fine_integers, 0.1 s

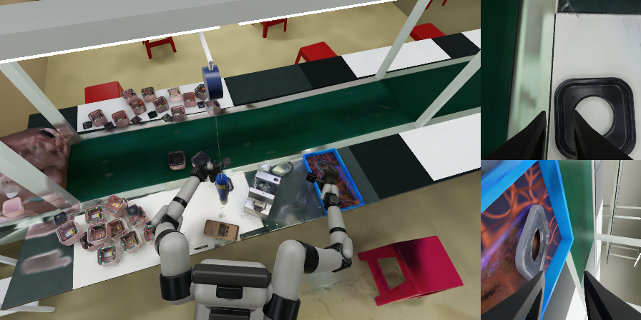R 613 -428 120, 92 -10 -39, 38 -5 92, 35. L 566 112 48, 21 -46 -86, -90 -43 1, 23. Camera -82 -20 1304, 51 3 -86, 8 -100 2
61286,-42804,11953,15646,13953,9404,3539,56556,11213,4806,23541,-14805,6361,2332

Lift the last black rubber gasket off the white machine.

59252,-43563,13743,15806,14099,9099,3594,56564,11201,4825,23535,-14798,6365,2498
